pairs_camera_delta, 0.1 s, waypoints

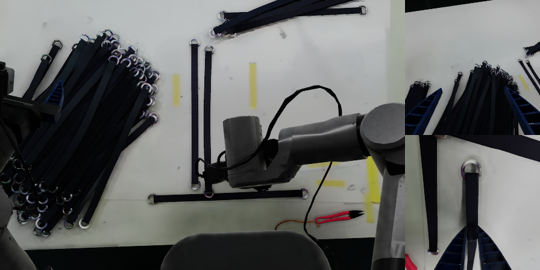R 134 70 1156, 18 14 97, -26 -95 18, 16. L -324 -101 957, 19 -66 72, 98 21 -6, 102. Camera 1172, 0 -18 -98

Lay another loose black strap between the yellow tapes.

R: position x=-10 y=-9 z=+2 rotation rx=+0.0 ry=-3.0 rz=-16.2 grip=-16
